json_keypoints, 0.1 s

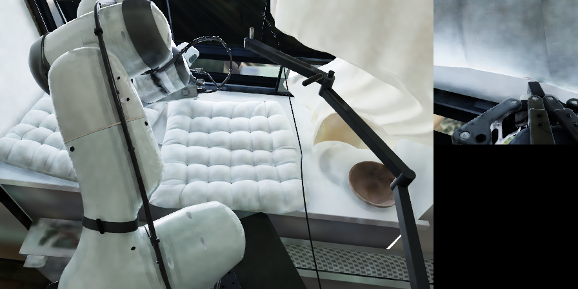R 664 -272 53, 17 -39 -91, 47 84 -27, 0. Camera -186 -10 849, 59 -24 -77, -38 -93 0
{"arm": {"points": [643.4, -225.2, 161.7, 659.4, -280.2, 55.8, 668.9, -263.1, 50.3]}}

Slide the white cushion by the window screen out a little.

{"arm": {"points": [640.8, -222.4, 197.9, 655.9, -277.5, 91.9, 665.3, -260.7, 86.4]}}
